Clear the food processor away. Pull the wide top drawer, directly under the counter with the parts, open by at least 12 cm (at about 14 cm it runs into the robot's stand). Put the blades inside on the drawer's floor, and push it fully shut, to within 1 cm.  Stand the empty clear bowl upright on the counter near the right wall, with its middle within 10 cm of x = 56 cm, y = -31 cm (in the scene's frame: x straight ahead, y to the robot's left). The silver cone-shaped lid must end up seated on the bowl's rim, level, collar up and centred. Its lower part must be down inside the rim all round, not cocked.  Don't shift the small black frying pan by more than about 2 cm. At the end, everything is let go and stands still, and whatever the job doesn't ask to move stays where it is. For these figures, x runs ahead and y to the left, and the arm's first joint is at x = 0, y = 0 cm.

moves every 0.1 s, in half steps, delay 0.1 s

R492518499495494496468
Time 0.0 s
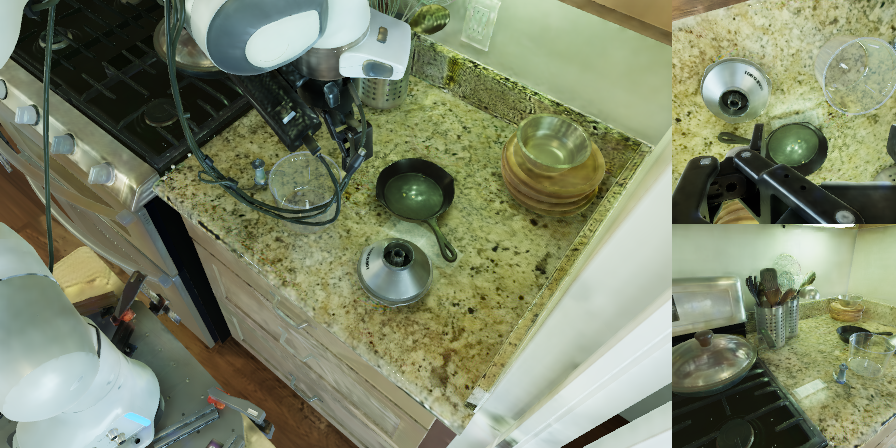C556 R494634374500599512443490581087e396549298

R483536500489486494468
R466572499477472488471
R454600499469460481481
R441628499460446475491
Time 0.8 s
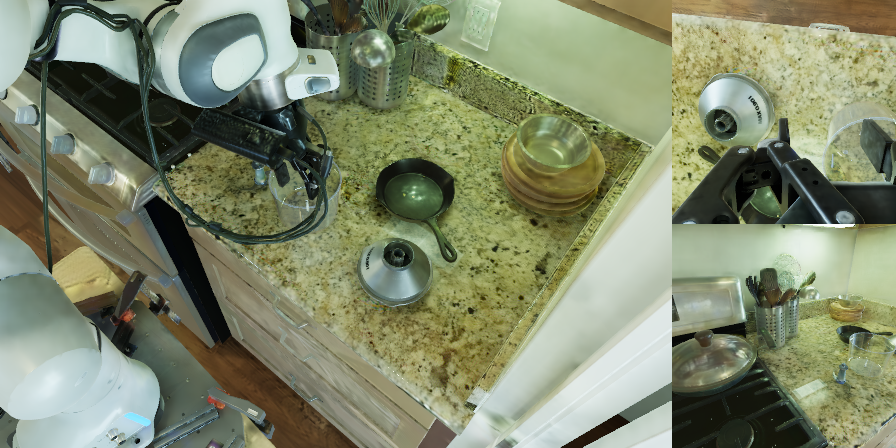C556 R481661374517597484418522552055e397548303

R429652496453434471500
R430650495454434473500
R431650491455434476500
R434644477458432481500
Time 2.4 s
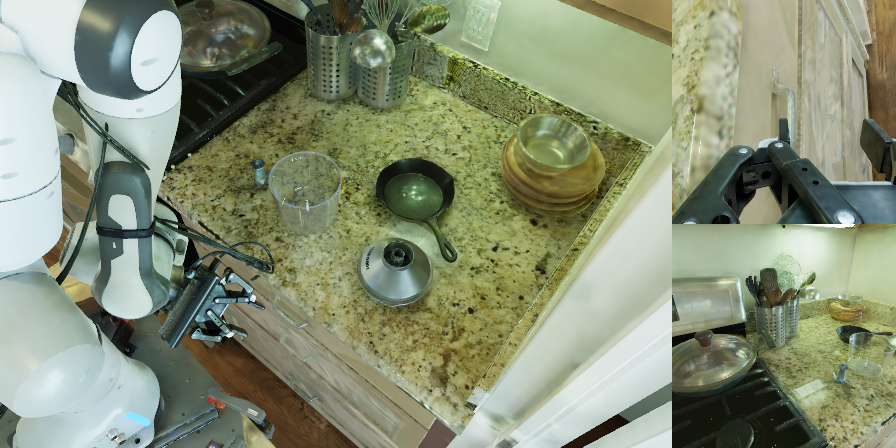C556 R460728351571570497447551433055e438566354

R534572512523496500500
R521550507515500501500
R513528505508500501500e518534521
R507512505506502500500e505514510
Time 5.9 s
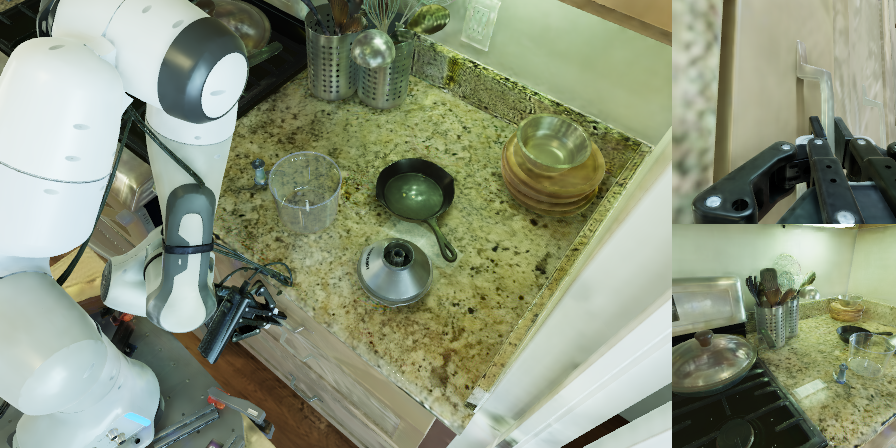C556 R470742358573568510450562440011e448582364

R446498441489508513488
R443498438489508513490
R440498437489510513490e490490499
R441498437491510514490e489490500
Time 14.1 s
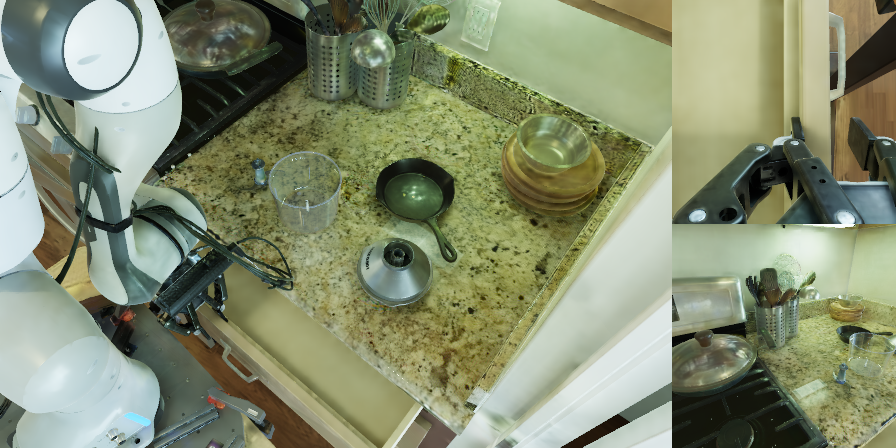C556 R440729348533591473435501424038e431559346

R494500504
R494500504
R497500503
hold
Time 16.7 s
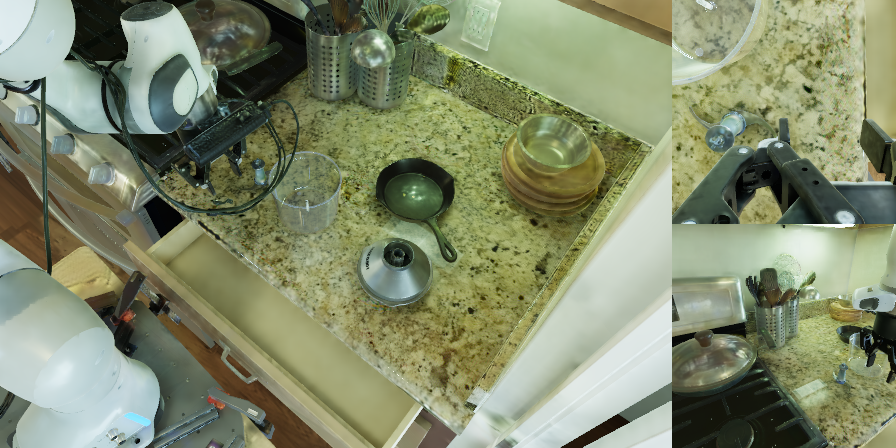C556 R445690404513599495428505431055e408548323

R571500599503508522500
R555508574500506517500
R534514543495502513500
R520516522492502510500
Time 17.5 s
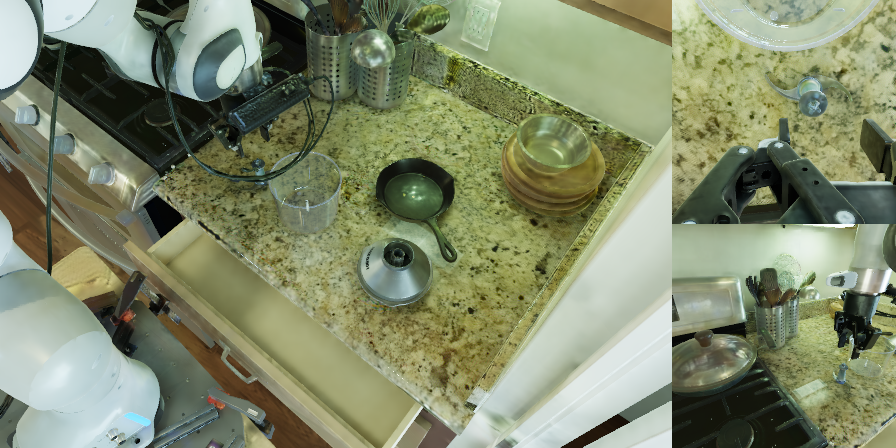C556 R457687423501600504423503436055e418551334

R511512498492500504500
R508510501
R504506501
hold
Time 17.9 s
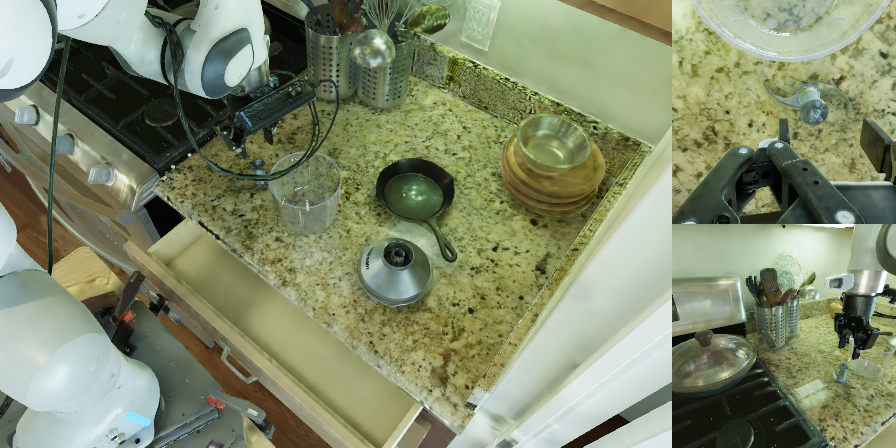C556 R458688423499600500423499436055e420552336

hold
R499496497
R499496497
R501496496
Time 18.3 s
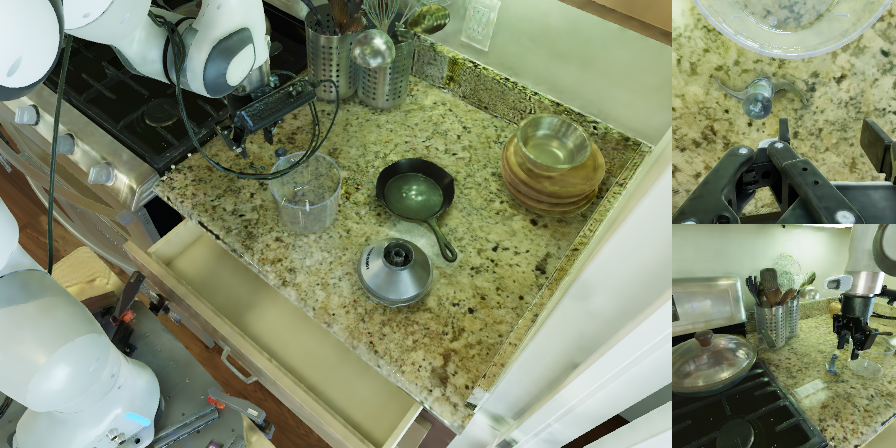C556 R458689423498600500423499436055e420552336

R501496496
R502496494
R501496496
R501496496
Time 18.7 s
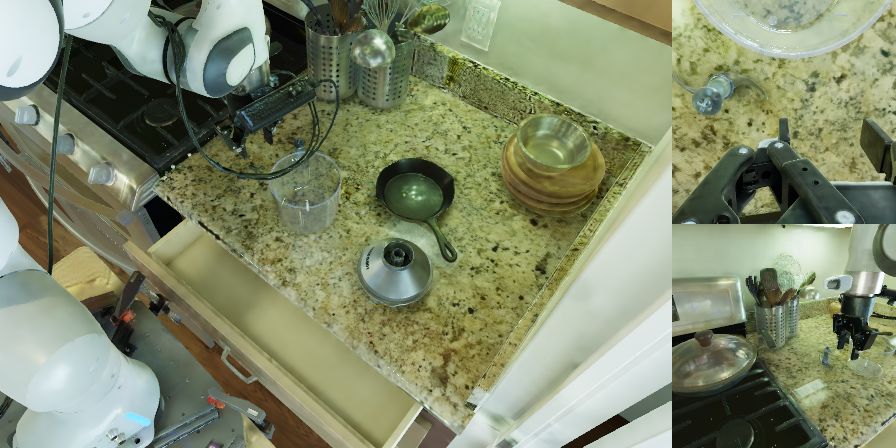C556 R458689423498600500423499436055e420552336

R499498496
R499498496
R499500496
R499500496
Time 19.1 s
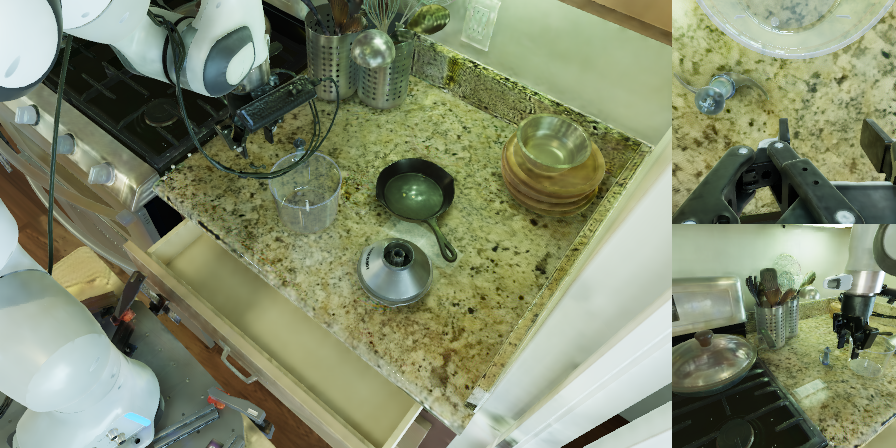C556 R458688423499600500424499435055e420552336

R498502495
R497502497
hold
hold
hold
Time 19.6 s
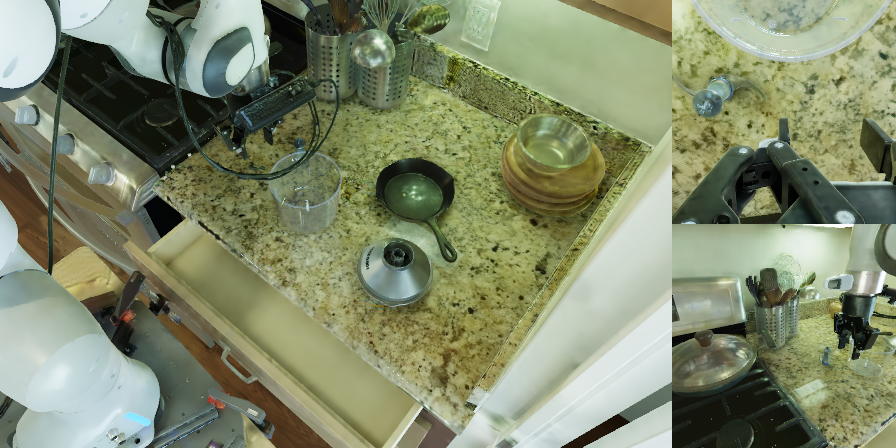C556 R458688423499600500423499436055e420552336

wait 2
R517500512502506501500
R534500523502514501500
R565500544502526501500
R594502565500536500500
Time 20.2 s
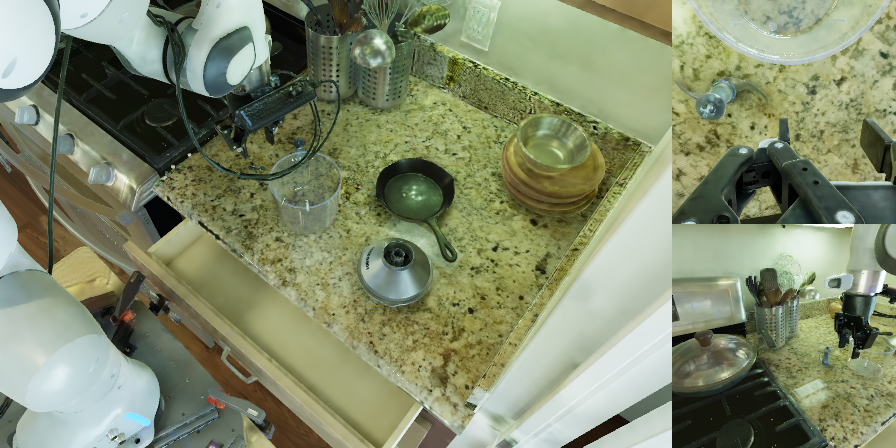C556 R460687423499600500421500439055e421552336

R603516574499538502500
R603530576497538503500
R579554564496528505500
R558572552496520505500
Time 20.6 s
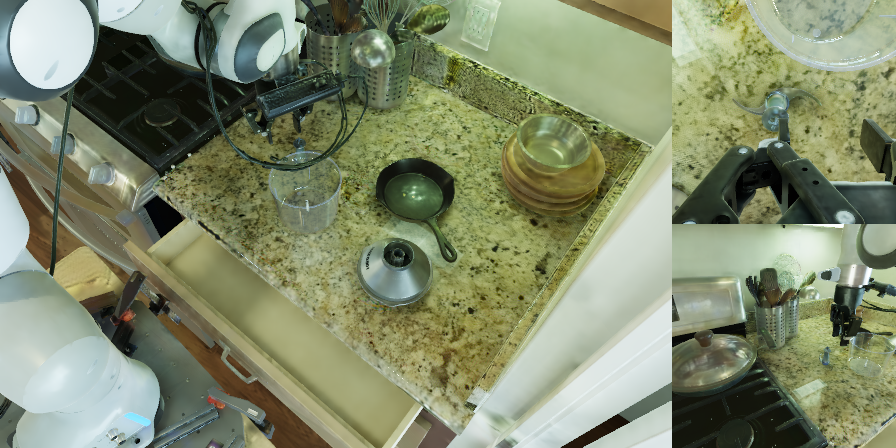C556 R471686430501600502412502453055e425555340

R534584535496512505500
R522590527497506503500
R515584522
R514578522
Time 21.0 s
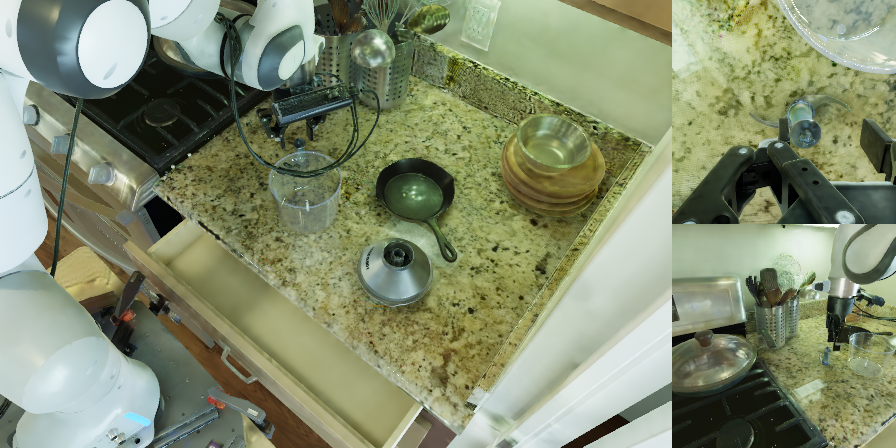C556 R476695434499600500408499461055e432560348

R514556520
R515536518
R515522518
R516514516
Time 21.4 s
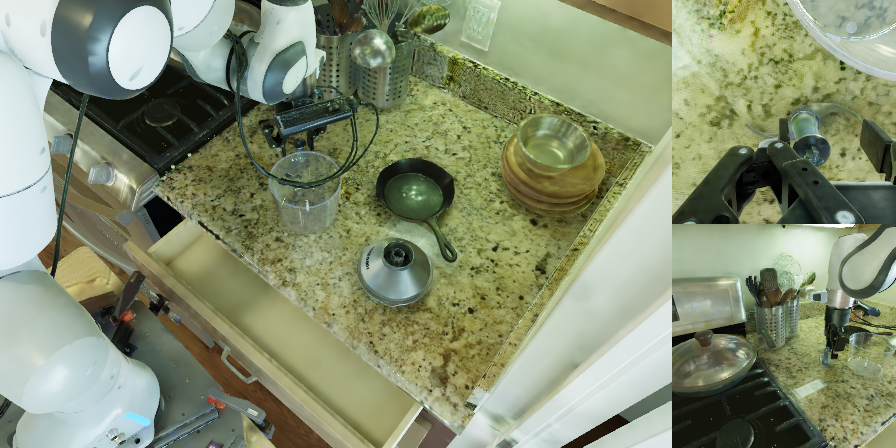C556 R476702434498600499408498461055e435564352

R514514515
R512516513
R511516512
R507514509
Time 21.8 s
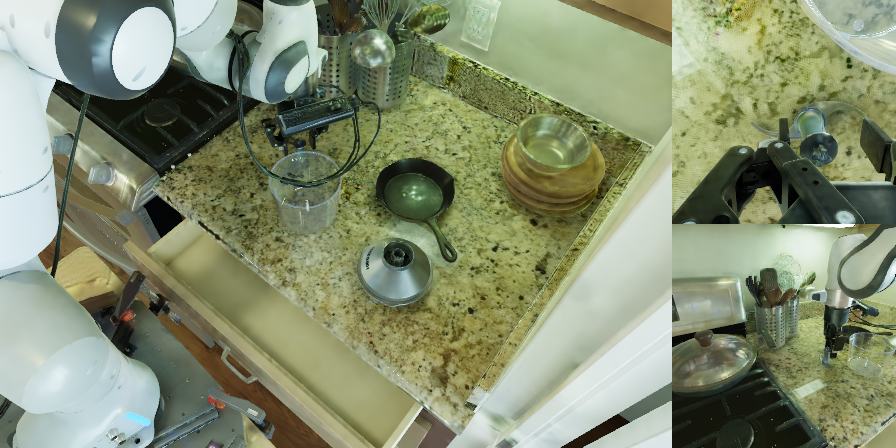C556 R478703435499600500408499461055e436564353

R502508507
R499502504
hold
R498496499
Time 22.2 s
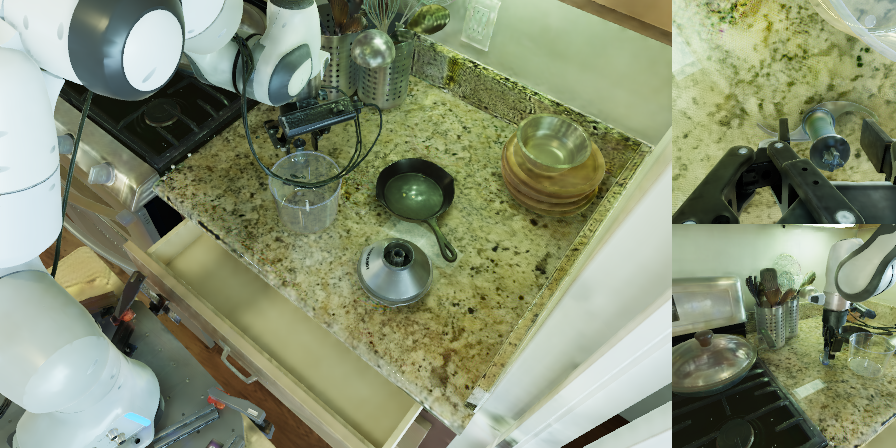C556 R478705436499600500408499461055e437566354

R499496497
R499496496
R499496496
R499496496
R499496497
R499496497
R499496497
R499496497
R499498497
R497498497
R498500495
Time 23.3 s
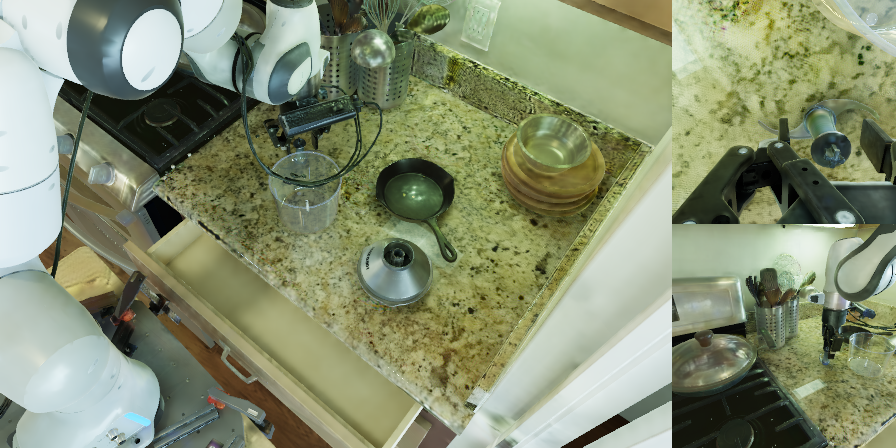C556 R478704437499600500408499461055e437566354

R498500495
R498500495
R498500495500500500460
R498500495500500500460
R499500497500500500460
R498500499500500500460
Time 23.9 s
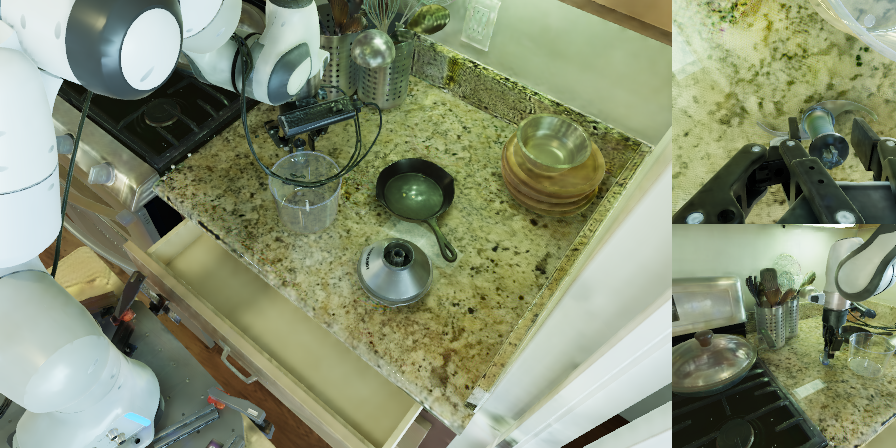C556 R478704436499600500408499461037e437565354

R500500500500500500467
R500500500500500500473
R500500500500500500473
R500500500500500500473
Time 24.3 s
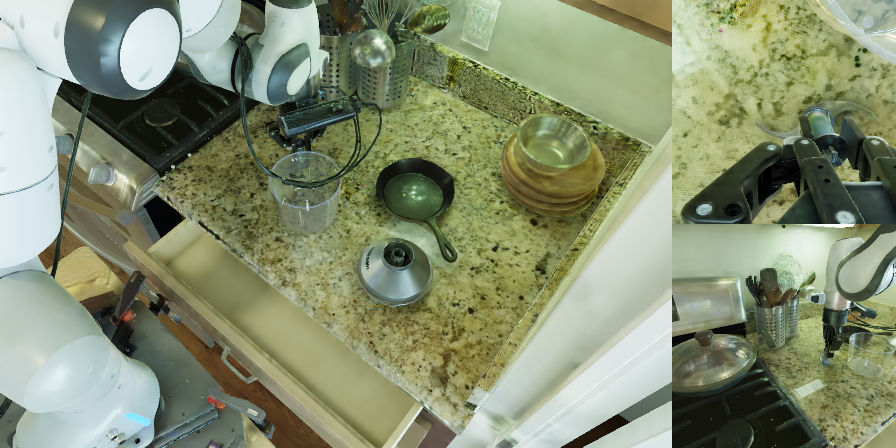C556 R478704436499600500408499461027e436565354

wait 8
R500476500
R500454500
R500406500
R499368497
R499340491499502502490
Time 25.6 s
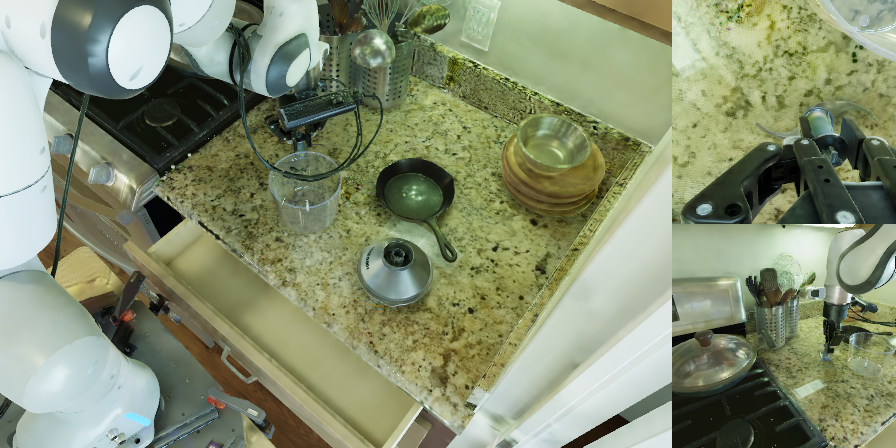C556 R479698436500600500408500461027e434563351

R498326487499504504490
R504348465499512508490
R508376448499516510490
R517422415495526513490
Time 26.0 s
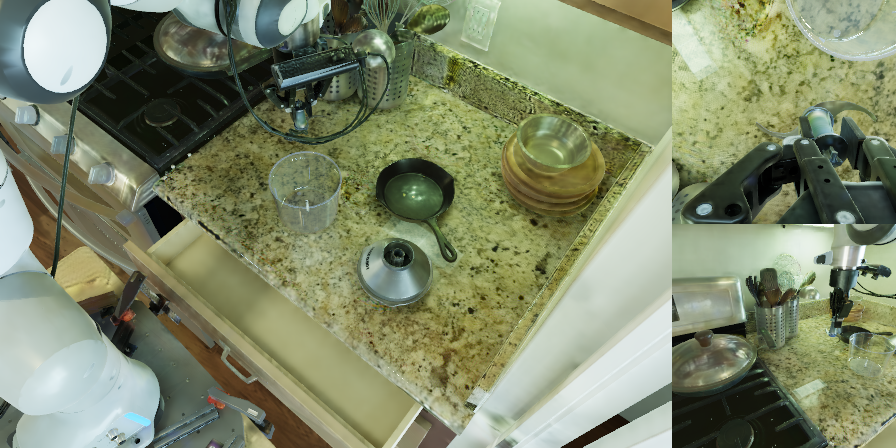C556 R480674433501600499407500464027e427555340

R524458388494534517490
R530492360493542521490
R533510344492548523490
R533518338492552523490
